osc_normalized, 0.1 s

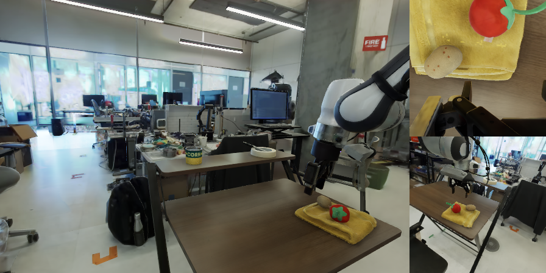R 661 -47 94, 11 7 -99, -27 96 4, 83. Camera 254 519 366, 90 -40 -17, -40 -92 3

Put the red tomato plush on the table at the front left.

[-0.053, -0.040, 0.001, 0.007, 0.009, -0.201, -0.81]
